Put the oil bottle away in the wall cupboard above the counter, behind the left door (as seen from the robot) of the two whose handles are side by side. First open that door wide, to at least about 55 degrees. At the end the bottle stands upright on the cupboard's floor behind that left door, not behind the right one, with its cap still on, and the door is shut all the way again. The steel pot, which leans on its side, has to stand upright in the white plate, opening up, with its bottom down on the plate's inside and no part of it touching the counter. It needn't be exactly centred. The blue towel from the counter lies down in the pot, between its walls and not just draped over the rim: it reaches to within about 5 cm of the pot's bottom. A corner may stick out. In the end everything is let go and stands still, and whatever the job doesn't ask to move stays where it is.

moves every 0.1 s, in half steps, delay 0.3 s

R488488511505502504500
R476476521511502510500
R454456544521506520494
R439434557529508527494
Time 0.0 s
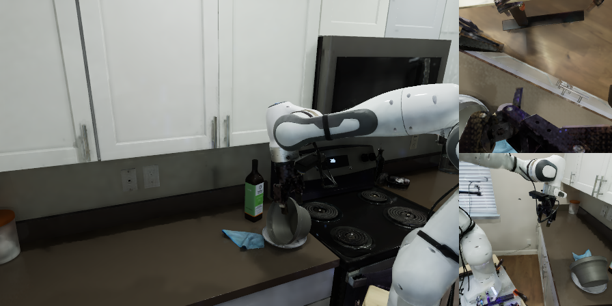C518 R554623468518598487435502424089e632543399

R428418569536510531490
R425408574540510532495
R424406576542512533492
R425408578542512533500
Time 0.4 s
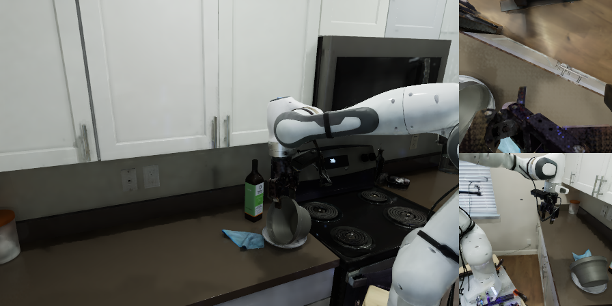C518 R547619474508600495433502425082e633544398

R425410578542512533493
R427410581540512532500
R425410580540512532491
R425410580540512532495
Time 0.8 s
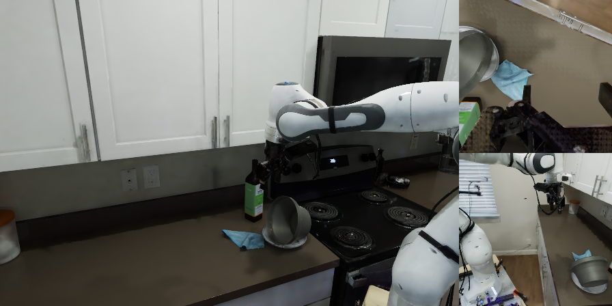C518 R535606485490598515429504429073e634544397

R424412582540512532492
R421414583540514532500
R418414587538514532492
R416416586538512532495
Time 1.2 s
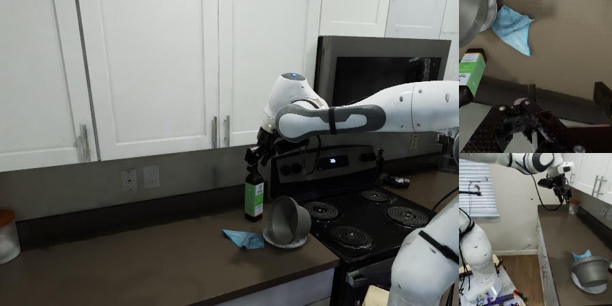C518 R523594496474590536425504434064e633544396

R414414587538512532492
R413414589538512532500
R416416586536512531493
R418420582534510530500
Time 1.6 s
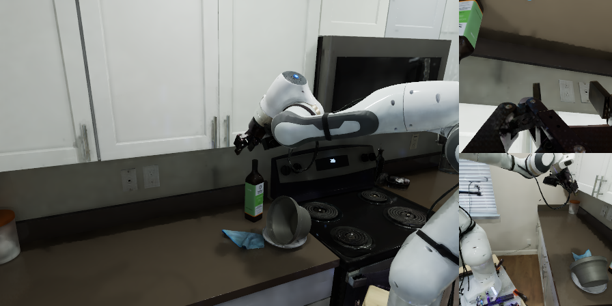C518 R512581506461575554421503439055e629543397

R430432569528508524494
R442444559523506520500
R461460542515504513500
R476472528508502509500
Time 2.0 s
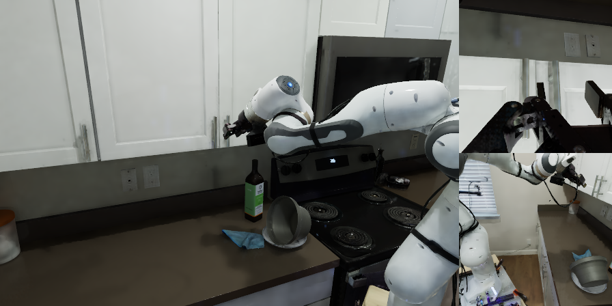C518 R501570517454556569417502444047e622543401

R485480518504502506500
R491482514
R492484510
R492486510
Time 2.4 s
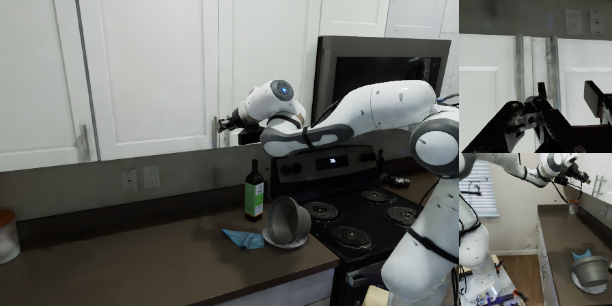C518 R496566522452549573416500445046e618543404

R492490510
R495494509
R496498505
hold
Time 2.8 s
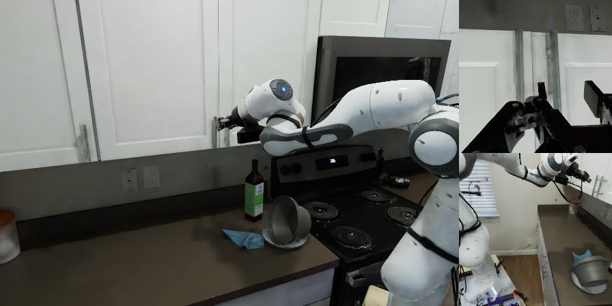C518 R495565522452548574416500446046e617543405

hold
hold
hold
hold
